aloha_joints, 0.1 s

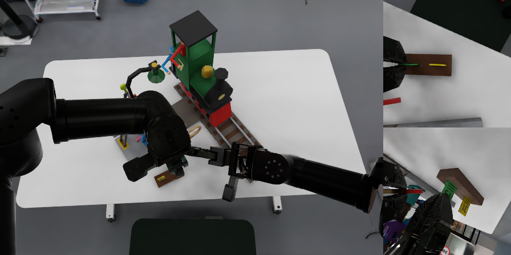R joints -57 -45 99 -91 64 -5 -17, 418 36 60, 28 89 -35, -29 43 86, 8. L joints -91 19 -111 -93 -64 -65 -28, 352 46 48, -1 -2 -100, 89 46 -2, 2. Camera 161 -12 856, 39 1 -92, 0 -100 -1
[-1.589, 0.334, -1.930, -1.615, -1.126, -1.130, -0.490, 0.02, -0.991, -0.779, 1.723, -1.588, 1.109, -0.087, -0.299, 0.08]

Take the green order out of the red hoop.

[-1.590, 0.326, -1.932, -1.606, -1.119, -1.134, -0.493, 0.18, -0.991, -0.779, 1.723, -1.588, 1.109, -0.087, -0.299, 0.00]
